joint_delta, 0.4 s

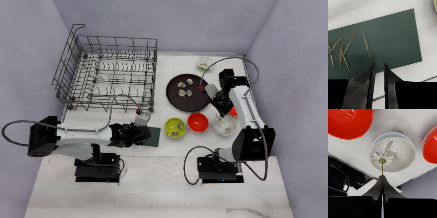R joints 3 80 70 -76 -1 -43, 215 -308 159, 6 2 -100, 72 -69 3, 1. L joints -74 69 33 -28 -30 -49, 120 85 57, 57 -25 -79, -33 -94 5, 13. Camera -199 -21 976, 47 0 -88, 4 -100 2

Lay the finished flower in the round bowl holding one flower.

R446480444514499427499 L490534510481445432501
